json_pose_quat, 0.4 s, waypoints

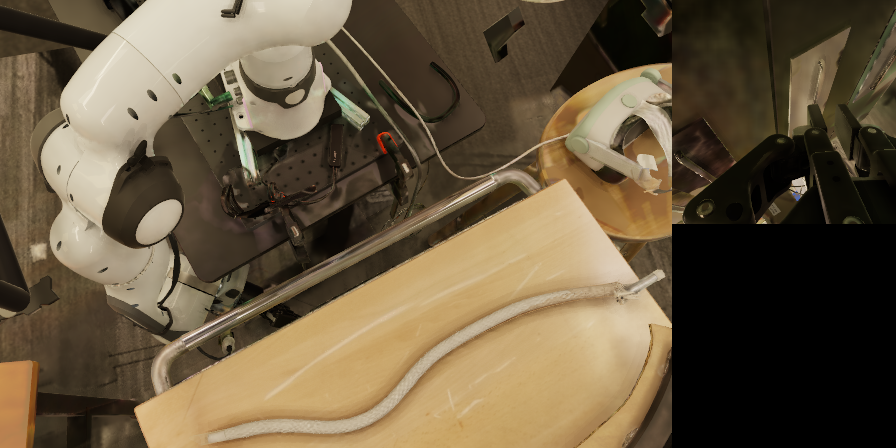R 299 -142 277, 67 61 -43, -54 0 -84, 16. Camera 507 -175 1514, -29 16 -95, 48 88 0
{"arm": {"position": [0.299, -0.142, 0.277], "rotation": [0.519, -0.698, 0.480, -0.120], "gripper": 0.016}}

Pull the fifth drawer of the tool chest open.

{"arm": {"position": [0.327, -0.114, 0.254], "rotation": [0.519, -0.696, 0.481, -0.122]}}
